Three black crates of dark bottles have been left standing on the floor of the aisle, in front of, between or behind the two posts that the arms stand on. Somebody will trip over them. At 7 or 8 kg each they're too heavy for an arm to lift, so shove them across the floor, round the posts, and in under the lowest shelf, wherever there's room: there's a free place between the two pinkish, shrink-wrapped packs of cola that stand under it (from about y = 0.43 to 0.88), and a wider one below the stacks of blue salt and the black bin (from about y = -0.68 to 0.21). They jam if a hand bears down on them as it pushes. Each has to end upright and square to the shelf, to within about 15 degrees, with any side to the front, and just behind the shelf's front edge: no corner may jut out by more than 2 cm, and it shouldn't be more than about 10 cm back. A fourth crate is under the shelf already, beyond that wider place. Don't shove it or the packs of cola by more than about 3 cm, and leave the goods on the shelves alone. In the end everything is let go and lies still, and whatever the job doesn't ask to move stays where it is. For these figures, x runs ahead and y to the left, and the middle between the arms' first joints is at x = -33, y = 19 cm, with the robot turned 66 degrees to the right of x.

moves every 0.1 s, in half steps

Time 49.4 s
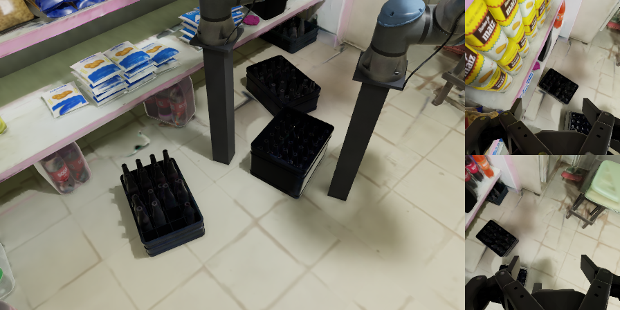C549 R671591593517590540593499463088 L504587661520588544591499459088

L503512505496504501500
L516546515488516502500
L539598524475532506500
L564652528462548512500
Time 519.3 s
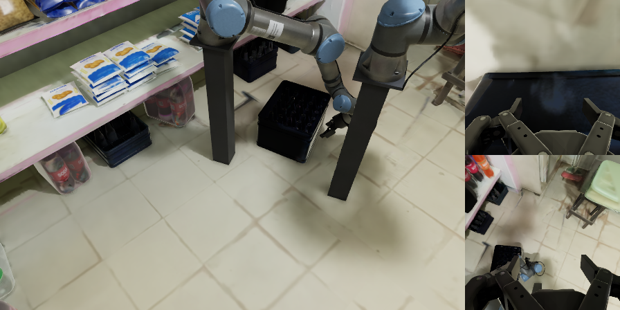C549 R671591593517590540593499463088 L611847591450582528453501412088

L481498505503500509500
L481498505
L481498505
L485496508
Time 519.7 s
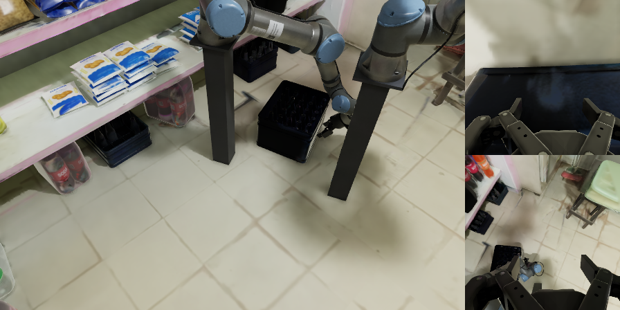C549 R671591593517590540593499463088 L608847592448581528453500412088

L482496509
L476496510
L478498509
L474498510
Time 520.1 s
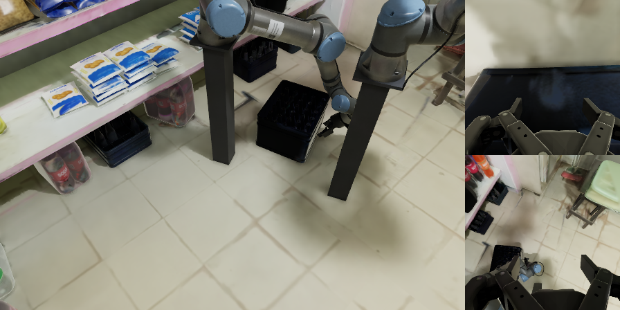C549 R671591593517590540593499463088 L607847592449581528452501412088

L500500500500500500500
L500500500
L516506490
L519500495
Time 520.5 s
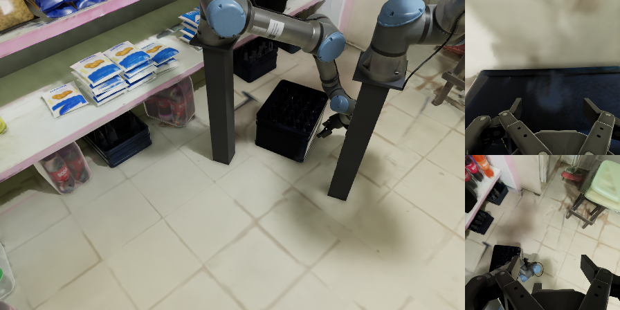C549 R671591593517590540593499463088 L607847592449581528452501412088

L506500499
L500502500
L507502509501500506500
L517500521504500513500
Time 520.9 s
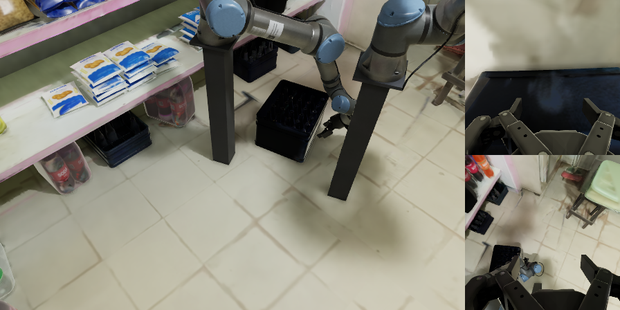C549 R671591593517590540593499463088 L608847592447580529452500412088

L513500518504500513500
L496500512503500507500
L485500504
L481498505
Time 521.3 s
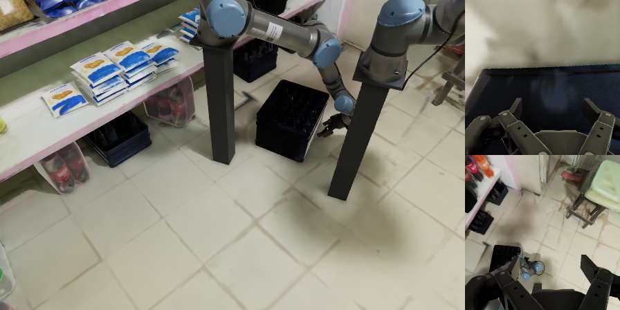C549 R671591593517590540593499463088 L607848594444577530452499412088

L487494508
L485494508
L487496508
L480496509
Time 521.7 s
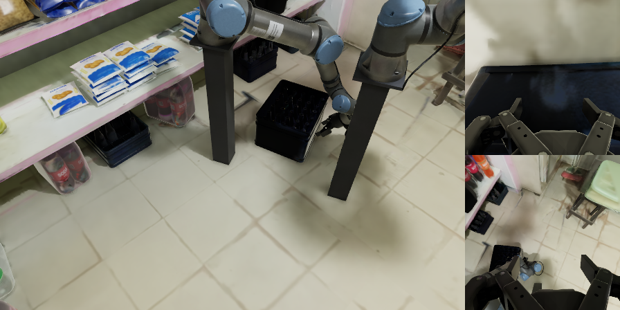C549 R671591593517590540593499463088 L606847594445578530452500412088

L476498508
L500500500500500500500
L500500500
L513506494
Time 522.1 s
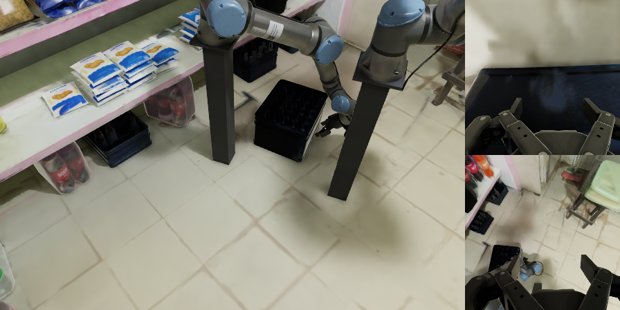C549 R671591593517590540593499463088 L605848594445578530452500412088

L514498498
L508500499
L492500501500500502500
L485498504501500504500
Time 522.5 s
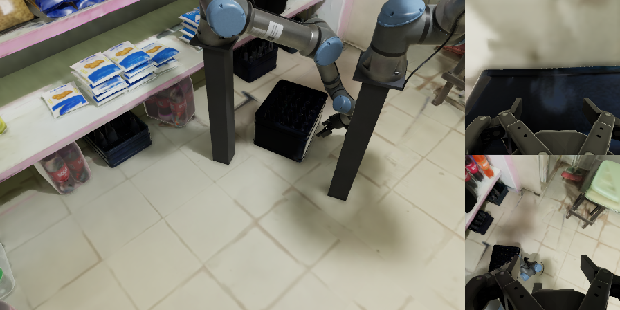C549 R671591593517590540593499463088 L606848594445578530452500412088

L483498505
L483496507
L483496505
L483494507
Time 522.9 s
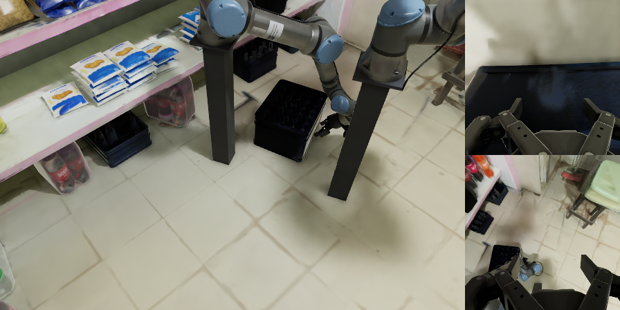C549 R671591593517590540593499463088 L604847594444577530452500412088

L478496509
L500500500500500500500
L500500500
L513506496
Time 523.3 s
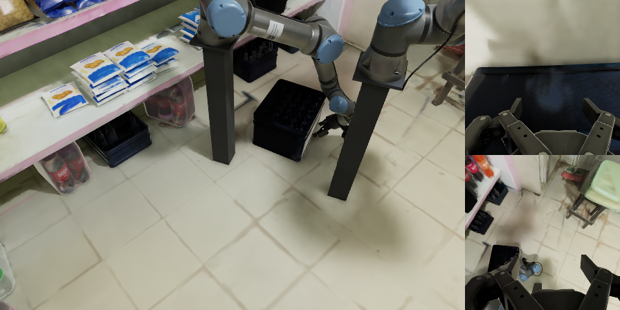C549 R671591593517590540593499463088 L602848594444577530452500412088

L520500499
L507500497
L494500501
L487498504500500502500
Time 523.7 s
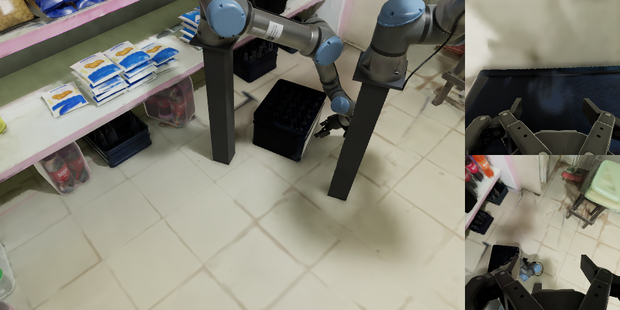C549 R671591593517590540593499463088 L603848593444577530452500412088

L483496505
L487494506
L485496506
L483496507
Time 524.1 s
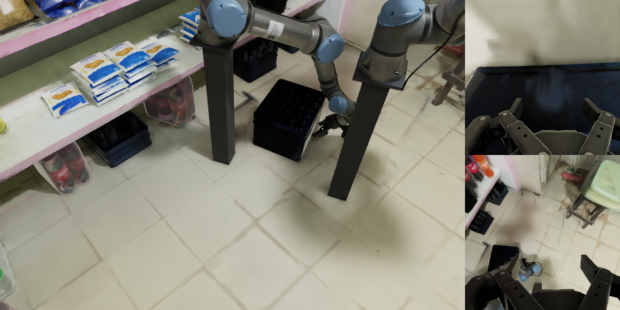C549 R671591593517590540593499463088 L601848594445577530452500412088

L476496508
L500500500500500500500
L500500500
L523506495
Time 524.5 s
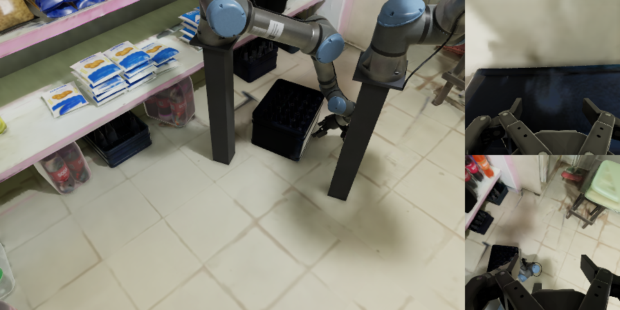C549 R671591593517590540593499463088 L601848594445578530452500412088

L516498499
L507502497
hold
L496498501
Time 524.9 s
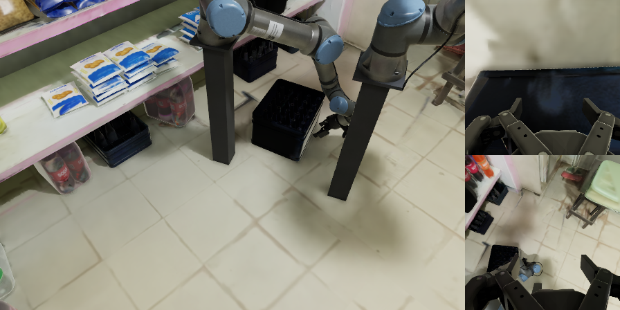C549 R671591593517590540593499463088 L602848593445578530452500412088

L488498502502500502500
L483496505
L487494508502502502500
L483496505
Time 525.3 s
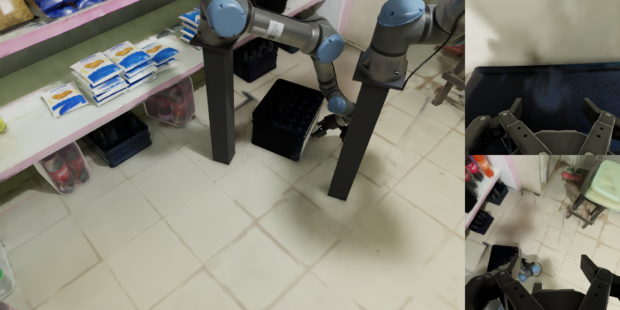C549 R671591593517590540593499463088 L599848594444577531452500412088

L487496506
L479496507
L474496508500502502500
L500500500500500500500
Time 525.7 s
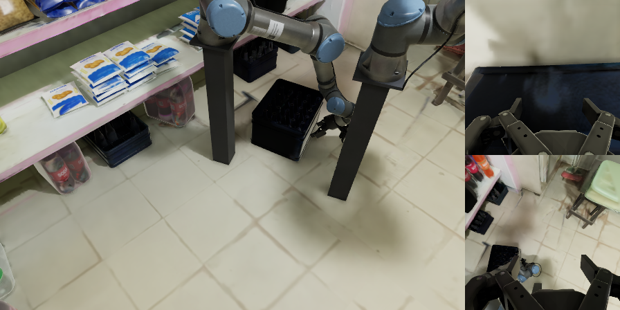C549 R671591593517590540593499463088 L598848594445577531451500413088

L500500500
L513506496
L510500500
hold
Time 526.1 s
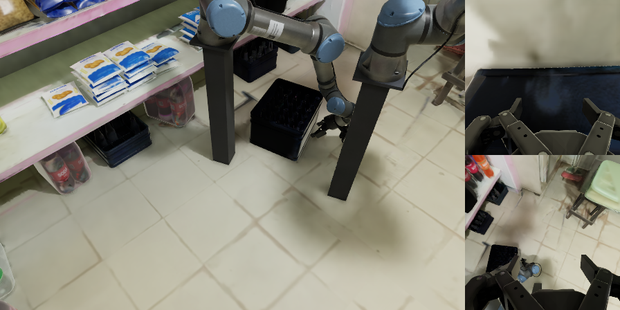C549 R671591593517590540593499463088 L599848593444577531451500413088

L507498509
L515494519
L519494523500500502500
L501496516
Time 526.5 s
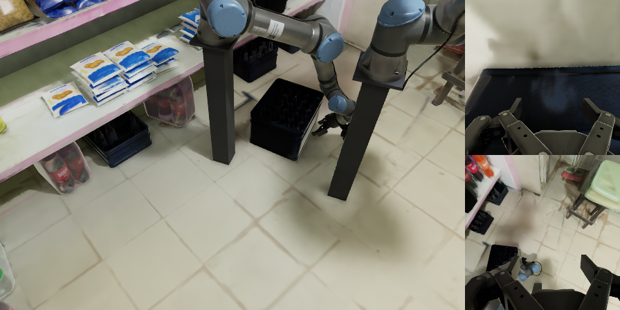C549 R671591593517590540593499463088 L601847596444577531451500413088

L489498508
L479496505
L487494506500502500500
L487494508
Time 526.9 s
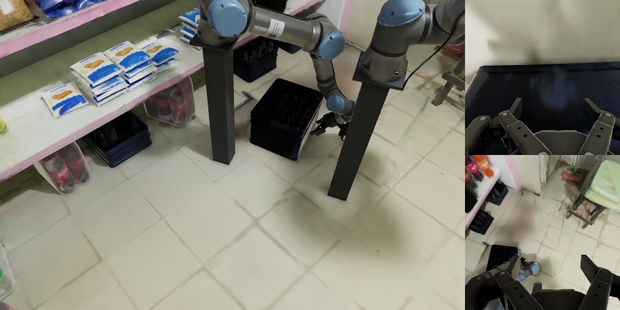C549 R671591593517590540593499463088 L598847597444577531451500413088

L483496507
L476494508502502502500
L500500500500500500500
L500500500
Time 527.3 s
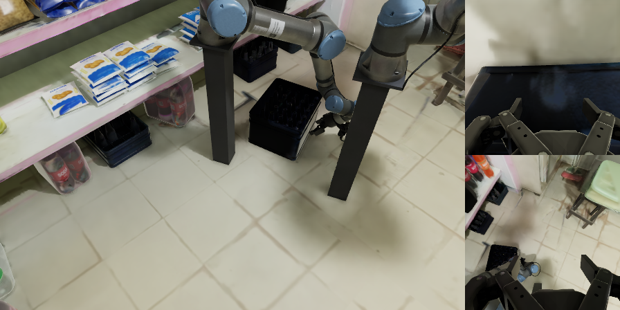C549 R671591593517590540593499463088 L597847596445577532450500413088

L509504497
L518500501
L508502499
L492500501
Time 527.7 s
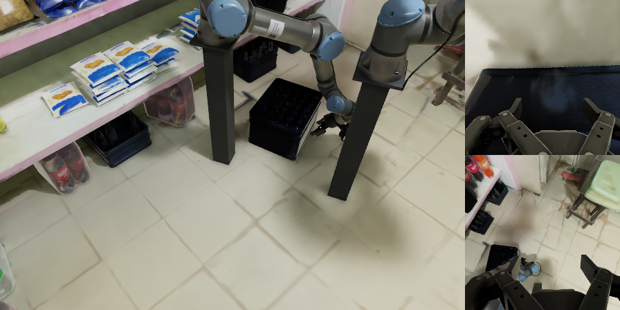C549 R671591593517590540593499463088 L599848596445577532450500413088

L485498504
L481496505
L487494506500502500500
L485494506
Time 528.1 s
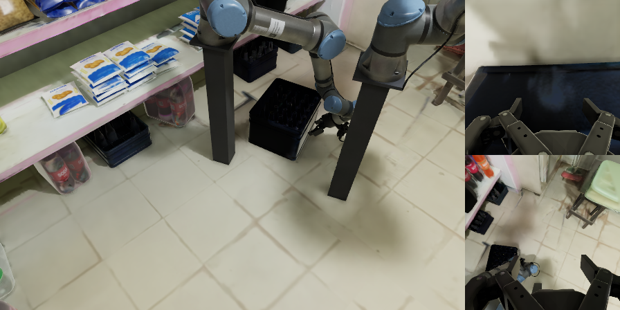C549 R671591593517590540593499463088 L596847596445577532450500413088

L481496507
L474496508
L470496510502502502500
L500500500500500500500
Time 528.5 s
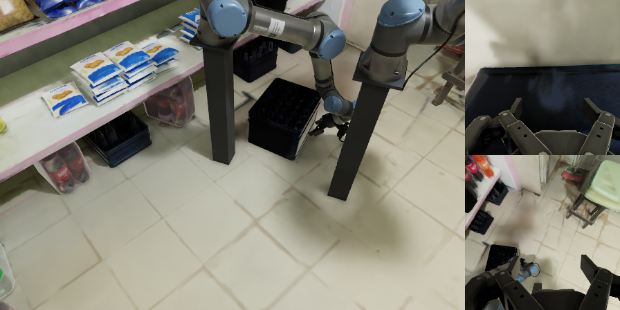C549 R671591593517590540593499463088 L596847596445578532450500414088

L500500500
L510498502
L522500499
L509502497
